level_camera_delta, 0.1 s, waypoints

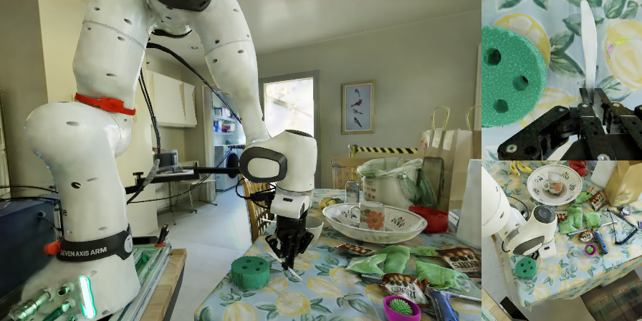R 112 323 587, -5 99 14, 94 0 33, 8. Camera 355, 0 8 100, 100 4 0

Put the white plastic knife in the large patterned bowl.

R560420540500500500492
